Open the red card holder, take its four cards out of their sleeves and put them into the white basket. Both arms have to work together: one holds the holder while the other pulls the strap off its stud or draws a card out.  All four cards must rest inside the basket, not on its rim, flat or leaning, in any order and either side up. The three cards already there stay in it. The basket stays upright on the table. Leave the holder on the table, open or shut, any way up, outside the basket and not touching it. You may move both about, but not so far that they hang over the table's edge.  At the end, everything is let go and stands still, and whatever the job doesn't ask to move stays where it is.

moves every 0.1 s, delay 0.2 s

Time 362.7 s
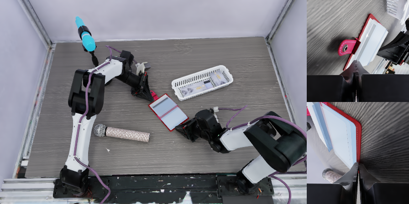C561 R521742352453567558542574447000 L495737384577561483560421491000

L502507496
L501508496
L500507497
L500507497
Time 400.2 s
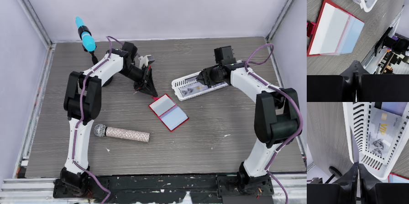C561 R545720399480583552529555422001 L500720380578560483560420491000

R501515498 L500504500
R502530496 L500504501
R501530496 L500504501
R500523500 L499503501
R499509506504500501499 L500502501
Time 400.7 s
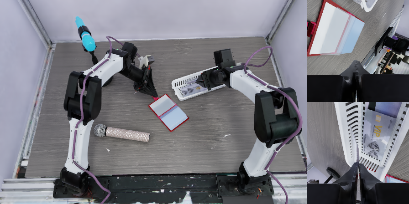C561 R546725397481584550529554421001 L500721380578560483560420491000

R499502509505500502499
R499505507504500501499
R499505505503500501517
R500503504502500501517
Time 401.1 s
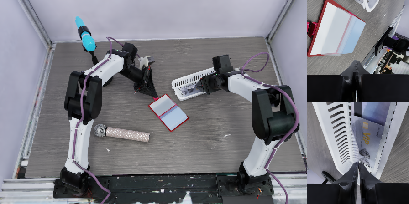C561 R546731397481584550529554421001 L500721380578560483560420491000

R499500503502500501515
R499497504
R500498503
R500498503
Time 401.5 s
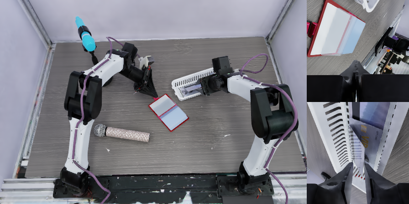C561 R546732397480584550529554421017 L500721380578560483560420491000

R500498502
R501492497
R502485492
R505468484
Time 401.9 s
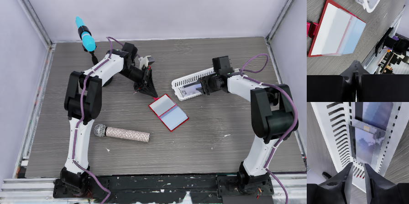C561 R546732398480583551529555422017 L500721380578561483560421491000

R507448478
R507435478
R505433479
R502453485
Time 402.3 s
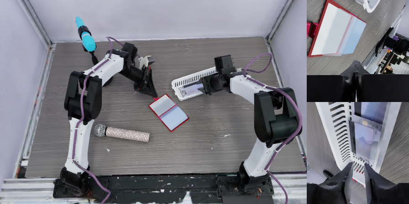C561 R547726395481584551528555421017 L500722380578561483560421491000

R500473489
R500488490497498500500
R499491492
R499489496
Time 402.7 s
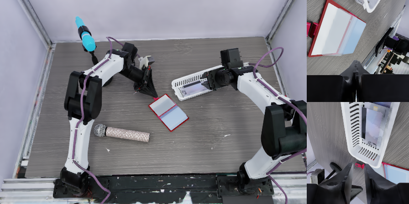C561 R548714392481583553527556422017 L500722380578561483560421491000

R498487498
R498487499
R499488501
R499491500
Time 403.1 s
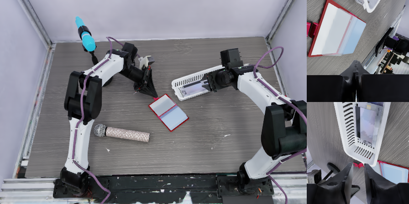C561 R549714391481585550528553420017 L500722380578561483560421491000

R499495500
hold
hold
hold
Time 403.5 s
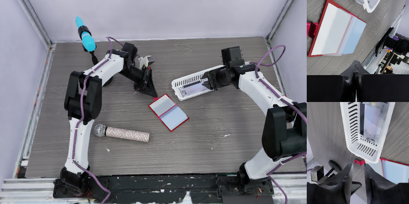C561 R549712391480584551528555421017 L500722380578561483560421491000

hold
R504496491500500500512 L498495499500500500516
R509492482500500500512 L497491498500500500516
R513488473500500500520 L496486496500500500530
R516490466499500500512 L496482495500501500517
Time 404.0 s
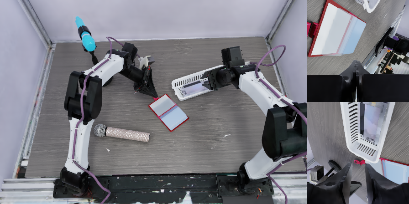C561 R549711390480583552529555422024 L500722380578561483560421491007

R515498464497500499520 L495479495500501500528
R513506466495500499512 L495476495501501500517
R510510470494500499509 L495475496503501499512
R507513478493499499500 L496477497504501499500
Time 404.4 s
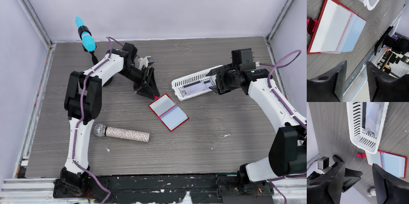C561 R553702384480580557528560425047 L500721379577561481561421493040

R506513481494499500511 L496477498504501498516
R505513483494499500511 L496477499505501498516
R505511483495500500509 L496477499504501498512
R505510483495500500500 L495477499505501498500
